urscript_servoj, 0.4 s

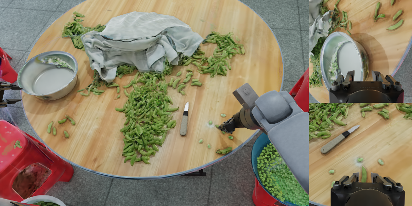R joints 19 44 -71 76 56 -34 -31, 595 -175 33, 24 39 -89, 85 -52 0, 28. L joints 110 -28 -76 -100 19 -14 45, 418 556 109, 65 -7 -76, -76 6 -65, 42. Camera 100 -210 851, 50 30 -81, 40 -91 -9
servoj([0.3403, 0.7730, -1.2451, 1.3190, 0.9846, -0.5874, -0.5445]) # right
rq_move(186) # right
servoj([1.9193, -0.4846, -1.3335, -1.7532, 0.3291, -0.2484, 0.7798]) # left
rq_move(150) # left

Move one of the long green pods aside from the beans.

servoj([0.3632, 0.7945, -1.3216, 1.2959, 1.0391, -0.5435, -0.5178]) # right
rq_move(189) # right
rq_move(152) # left
